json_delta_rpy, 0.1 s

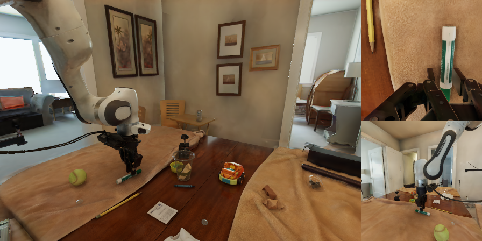R 472 191 43, -2 -1 -100, -14 99 -1, 31. Camera 192 -445 445, 64 72 -27, 75 -66 -1

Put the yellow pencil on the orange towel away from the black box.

{"arm": {"position": {"x": -4.2, "y": -13.4, "z": 2.2}, "rotation": {"roll": -0.1, "pitch": 1.2, "yaw": -0.3}}}
